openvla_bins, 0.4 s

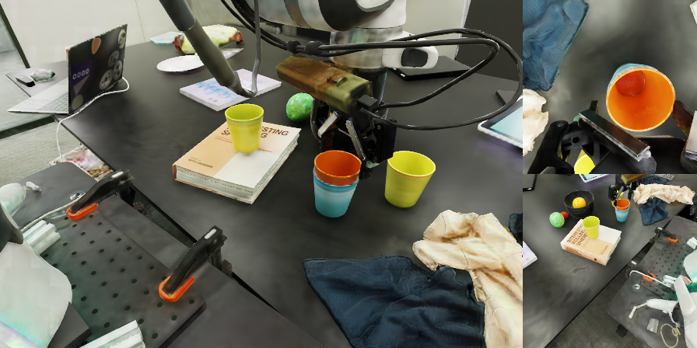R 137 -16 523, 3 80 60, -52 -50 69, 88. Camera 401, -2 -81 -59

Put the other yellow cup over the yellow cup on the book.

195 111 132 128 136 133 255
